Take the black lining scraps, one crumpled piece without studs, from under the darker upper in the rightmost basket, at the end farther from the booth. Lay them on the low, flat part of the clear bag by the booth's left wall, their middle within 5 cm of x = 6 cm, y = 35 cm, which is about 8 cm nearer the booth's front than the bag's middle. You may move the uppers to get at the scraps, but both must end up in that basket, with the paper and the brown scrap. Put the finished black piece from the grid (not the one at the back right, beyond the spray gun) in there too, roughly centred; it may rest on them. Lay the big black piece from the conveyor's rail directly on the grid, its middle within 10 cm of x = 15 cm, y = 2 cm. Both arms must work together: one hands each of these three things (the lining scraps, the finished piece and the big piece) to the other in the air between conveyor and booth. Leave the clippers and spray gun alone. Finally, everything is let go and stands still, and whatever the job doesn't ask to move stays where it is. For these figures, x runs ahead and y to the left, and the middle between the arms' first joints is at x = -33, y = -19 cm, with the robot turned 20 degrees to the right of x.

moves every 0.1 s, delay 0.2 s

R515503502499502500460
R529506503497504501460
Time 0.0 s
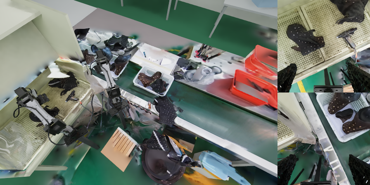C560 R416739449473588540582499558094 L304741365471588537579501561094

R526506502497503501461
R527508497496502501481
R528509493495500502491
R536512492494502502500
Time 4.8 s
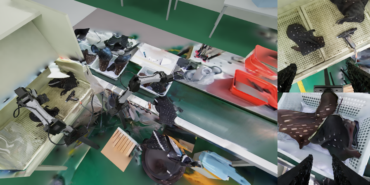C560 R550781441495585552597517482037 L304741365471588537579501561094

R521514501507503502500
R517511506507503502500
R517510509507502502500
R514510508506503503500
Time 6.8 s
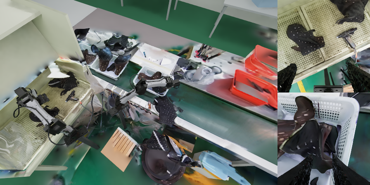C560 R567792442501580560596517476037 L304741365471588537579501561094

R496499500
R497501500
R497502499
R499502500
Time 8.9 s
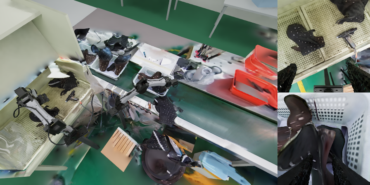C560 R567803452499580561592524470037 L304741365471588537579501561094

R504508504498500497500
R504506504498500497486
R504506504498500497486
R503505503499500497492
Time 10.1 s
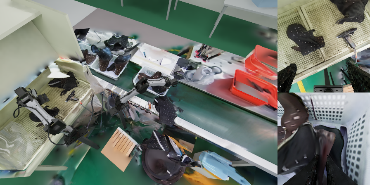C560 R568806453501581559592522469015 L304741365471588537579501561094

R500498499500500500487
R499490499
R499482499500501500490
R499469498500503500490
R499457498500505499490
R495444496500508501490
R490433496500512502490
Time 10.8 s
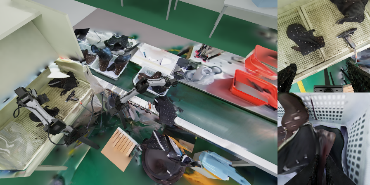C560 R568805453501581559591523467013 L304741365471588537579501561094

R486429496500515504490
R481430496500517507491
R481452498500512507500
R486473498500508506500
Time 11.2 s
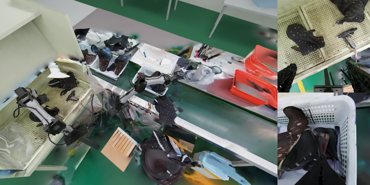C560 R566790451507582558586524456000 L304741365471588537579501561094

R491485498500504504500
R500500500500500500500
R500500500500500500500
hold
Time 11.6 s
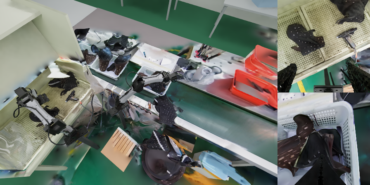C560 R564786451506582557583528451000 L304741365471588537579501561094

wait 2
R501503495500496499536
R503507491500491498536
R504511488500488497523
R505513488501487497500
R504512487502488499500
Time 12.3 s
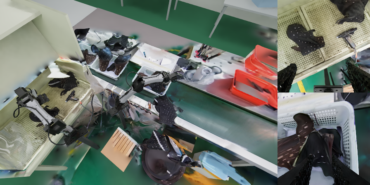C560 R564787451506582557586524456036 L304741365471588537579501561094

R502506491502491499500
R500503494503492499500
R498502495503492500500
R500504494503491500500
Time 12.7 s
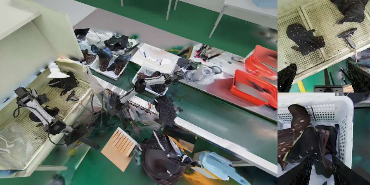C560 R566791447503583556590522463036 L304741365471588537579501561094

R502506492503491500500
R500507492503493501500
R498505494502495502500
R497501497503496502500
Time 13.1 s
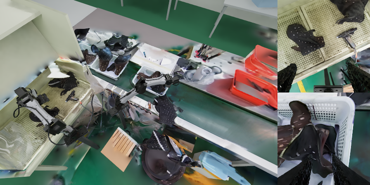C560 R567792446501583556593520469036 L304741365471588537579501561094

R498500499503497502500
R498500499503498503500
R498501499503499503500
R498501498502499503500
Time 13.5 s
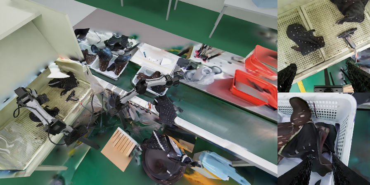C560 R567792446500582557594520472036 L304741365471588537579501561094

R498501498
hold
hold
hold
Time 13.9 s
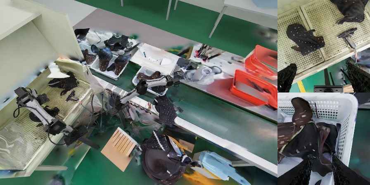C560 R567793445497581558594522473036 L304741365471588537579501561094

hold
hold
hold
hold
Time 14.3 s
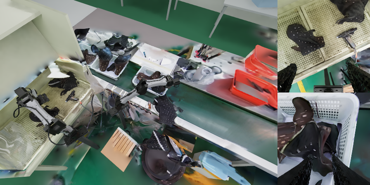C560 R566792445497581558594523473036 L304741365471588537579501561094

hold
R500508504500501499500
R500516508500502499500
R500523513
R504515516501502497500
R508503518502502494500
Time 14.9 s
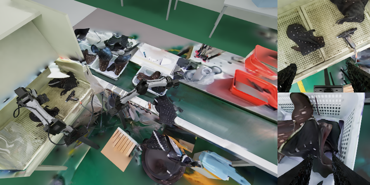C560 R564800444493582557592527472036 L304741365471588537579501561094

R506502518501502495500
R504505516501502496500
R503505514500502497500
R503504512500502497500
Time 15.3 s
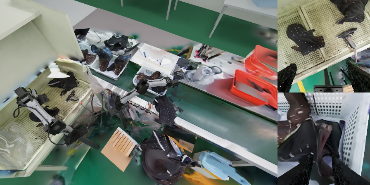C560 R565802448496581558593525472036 L304741365471588537579501561094

R503503511500502497500
R503506510
R502507510
R502505509
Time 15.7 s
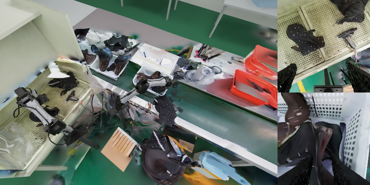C560 R566803450496581558593524472036 L304741365471588537579501561094

R501507509
R501508508
R501507507
R501506506
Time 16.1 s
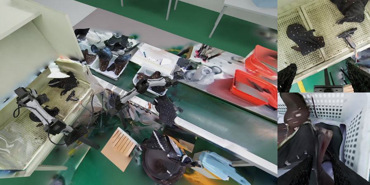C560 R566804452497581559593523472036 L304741365471588537579501561094

R501506505
R500506505
R500505504
R501502503
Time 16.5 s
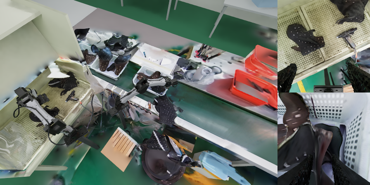C560 R566805453497581559593524472036 L304741365471588537579501561094

R503498500
R503497499
R502497498
R501497499
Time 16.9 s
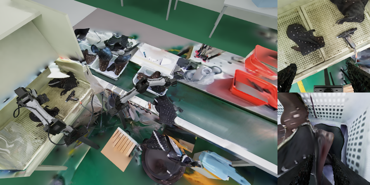C560 R566807454498581558593523471036 L304741365471588537579501561094

R501497499
R501497499
R500497499
R500497499
R500497499
R500497499
R500497499
R500497499
R500497500
R500498500
R500498500
R500498500
R500498500
R500498500
R500498500
R500498500500500500464
R500498500500500500464
R501498500500500499485
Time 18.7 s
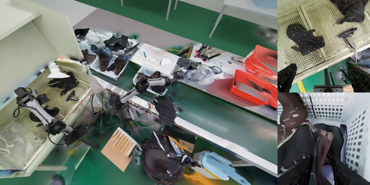C560 R566806454497581559593524471016 L304741365471588537579501561094

R502500499499499499486
R502500499499499499487
R502499499499499499487
R502500500
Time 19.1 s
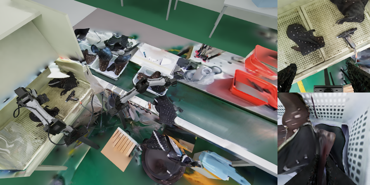C560 R565806454497581559593524471014 L304741365471588537579501561094

hold
R501502500
R501502500
R501503500
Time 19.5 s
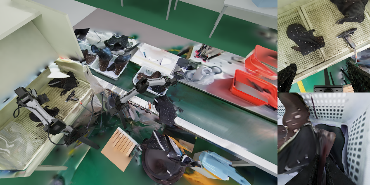C560 R566805454498581558593524471013 L304741365471588537579501561094

R501503500
R501503500
R500504500
R500504500
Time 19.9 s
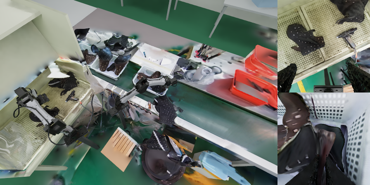C560 R566805454498581558593523471012 L304741365471588537579501561094

R500504500
R500504500
R500504501
R500504500
R500504500
R500504500
R500504501
R500504501
R500503500
R500503500
R500503500
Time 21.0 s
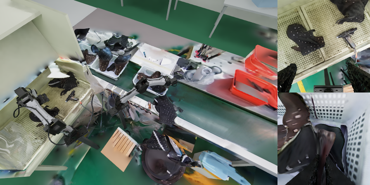C560 R566805454498582558593523471012 L304741365471588537579501561094

R500503501
R500503500
R500503500
R500503500
R500502500
R499494500501501500490
R499486500501502500490
R498474499500504500490
R498462498500505500490
R493448497500510503490
R489435495500514505490
R483427494500518507490
R483429495501514505490
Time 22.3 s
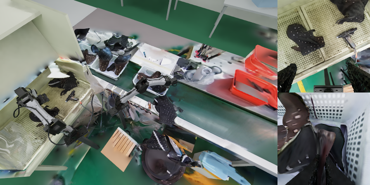C560 R566804453499583556591524467012 L304741365471588537579501561094

R479425495501515505490
R479439497502512505490
R480452497501509505490
R481462498501506505490
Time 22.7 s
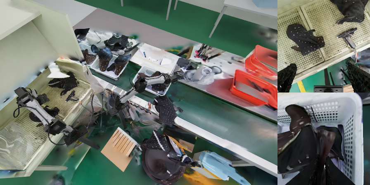C560 R565793452503583556586526456012 L304741365471588537579501561094

R482467499501505504490
R483466499502504503490
R484466500502503503490
R486466501502502501490
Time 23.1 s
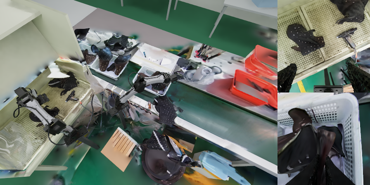C560 R564792451503583555584528453012 L304741365471588537579501561094

R489468502
R494474503502500498490
R497484502
R500496502
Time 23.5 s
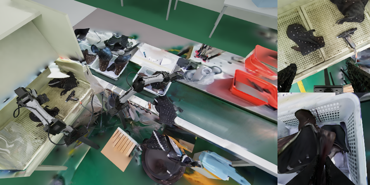C560 R561786451502583555582530451012 L304741365471588537579501561094

R502501501
R503501502
R503502502
R503503501
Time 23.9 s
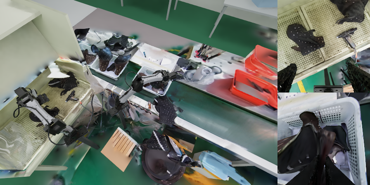C560 R560783451503583556582530451012 L304741365471588537579501561094

R503504501
R502504501
R502506500
R501507500
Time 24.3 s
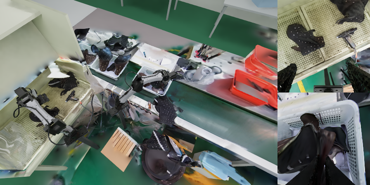C560 R560782451504583556583529452012 L304741365471588537579501561094

R500507500
R500507499
R500507499
R500507499
R500506499
R500504499
hold
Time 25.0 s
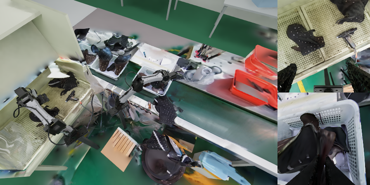C560 R561783451503583556582530452012 L304741365471588537579501561094

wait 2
R496503503501501503490
R493505506502502507490
R488509510503503511490
R483512513504504516490
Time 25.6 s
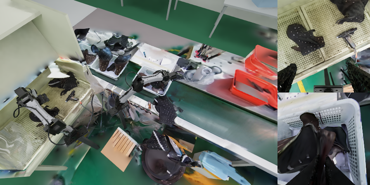C560 R560783452502582557582531452012 L304741365471588537579501561094

R479513517505505519490
R475513519505505522490
R473513520505506523490
R472513519505506525490
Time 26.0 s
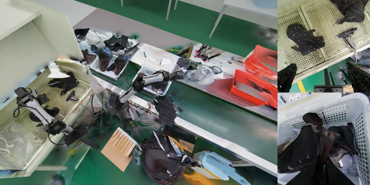C560 R557787455494579561576543452012 L304741365471588537579501561094

R472513519505506525490
R471514519505506525490
R471516518505506526490
R471516519505506526490
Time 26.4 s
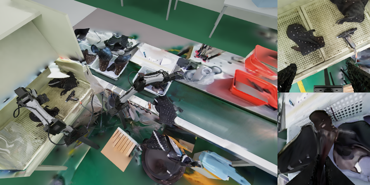C560 R552791461482574565565559451012 L304741365471588537579501561094

R476519519505506523490
R478522518504506521490
R486524515504504515490
R493524513503503510490
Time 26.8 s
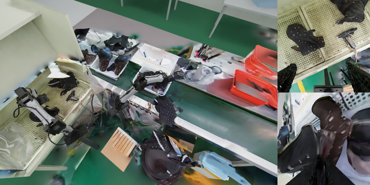C560 R544797465470566569548573451012 L304741365471588537579501561094

R497520509503502506490
R498515507502502504490
R498509505501502503525
R499507504500501502525
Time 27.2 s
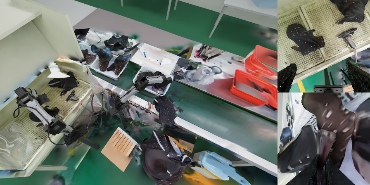C560 R543804467467562571542577452012 L304741365471588537579501561094

R498506504500501502519
R497506503
R497506503
R497506502
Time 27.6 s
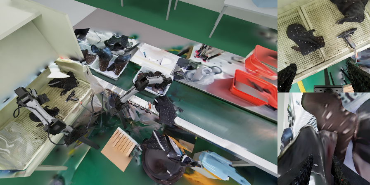C560 R543804468467561572541578453036 L304741365471588537579501561094

R500499495499500502505
R504492487
R510482475498500500500
R514472466
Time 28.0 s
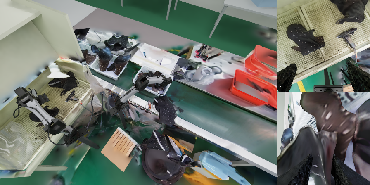C560 R543805468467561572540578453039 L304741365471588537579501561094

R517475464496498492500
R515485466492497488500
R510497474488495485500
R510497480487494482500
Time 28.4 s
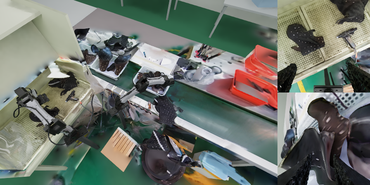C560 R549799460471562572544576452040 L304741365471588537579501561094

R512494484487493479500
R515491486487493476500
R517487488488493473500
R519484489488493472500
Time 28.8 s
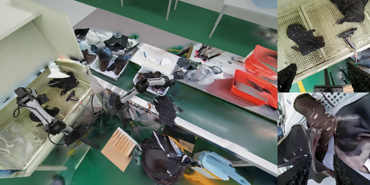C560 R551804456475573564553565446040 L304741365471588537579501561094

R521480490489493470500
R524480490489493469500
R524481489489493470500
R526482490489493469500
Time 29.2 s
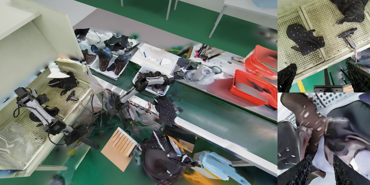C560 R553805455485582554566549444040 L304741365471588537579501561094

R527482490489493469500
R528481490489493469500
R530479491489494468500
R531478490489494468500
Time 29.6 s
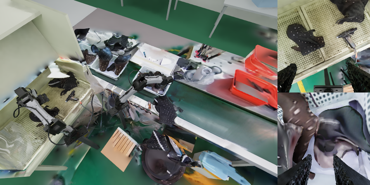C560 R556808453497589546577531444040 L304741365471588537579501561094

R532477490489494468500
R534475491489494467500
R534476491489495467500
R535475491489495467500
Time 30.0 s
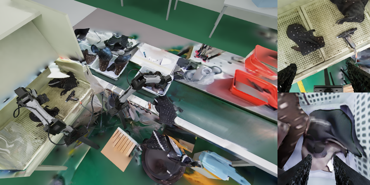C560 R559811451512592537584511447040 L304741365471588537579501561094

R534475492491496471500
R534474492493497475500
R531474492495498478500
R527475492496499481500
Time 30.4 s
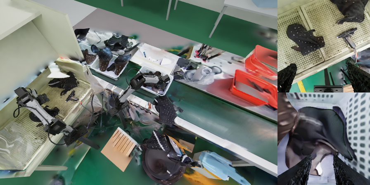C560 R563814450525592531587493452040 L304741365471588537579501561094

R524477492496499483500
R524476492497500484500
R524477492497500484500
R522478492497500486500
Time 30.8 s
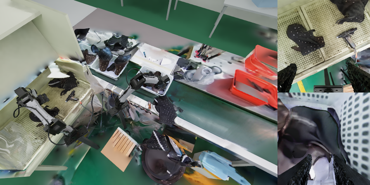C560 R566815449530591530588486454040 L304741365471588537579501561094

R520477492497501487500
R519475492497501488500
R518476492497502489500
R518476492497502489500
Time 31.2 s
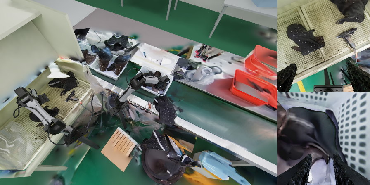C560 R567815450533589530588483455040 L304741365471588537579501561094

R517476492498502489500
R516477493498502490500
R512479495499501492500
R507484498500500495500
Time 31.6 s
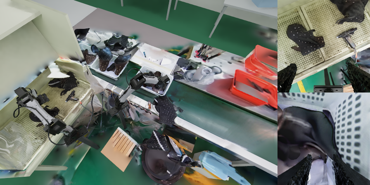C560 R569813449537588528587478455040 L304741365471588537579501561094

R503492499
hold
R499503499
R499503499
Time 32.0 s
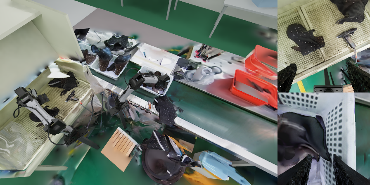C560 R571809449542586528585473455040 L304741365471588537579501561094

R499503499
R499502499
R499503499
R499502500
R499502500
R499502500
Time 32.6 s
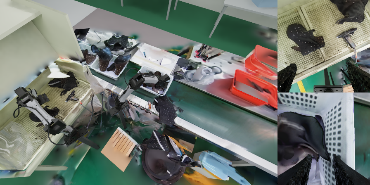C560 R571809448542586528585473455040 L304741365471588537579501561094

R499502500
R499502500
R499502500
R499502500
R499502500
R499502500
R499502500
R504506501499500499500
R510509502498499497500
R510512503498499497500
R509516504498499498500
R507520504
R506520505
R506518505499500497500
R506517505500500496500
